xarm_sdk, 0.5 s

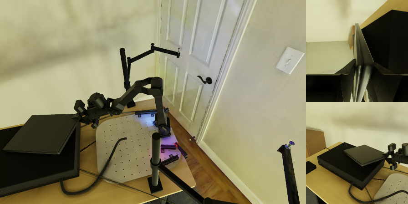R 481 -82 169, 95 -10 -28, -28 3 -96, 19. Camera 188 555 870, -14 -68 -71, -98 21 0
arm.set_servo_cartesian([481.1, -82.5, 168.7, -106.2, -0.1, -96.1])
arm.set_gripper_position(188)

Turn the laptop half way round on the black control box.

arm.set_servo_cartesian([452.4, -94.5, 178.3, -100.7, -0.3, -97.5])
arm.set_gripper_position(0)
